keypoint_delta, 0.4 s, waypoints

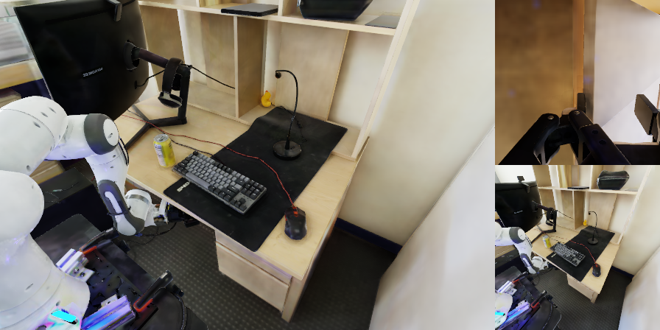R -152 784 661, 99 -9 5, 5 1 -100, 53. Camera 631, 0 63 77, 100 -1 0

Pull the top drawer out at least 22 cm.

R490501482506497474493496483
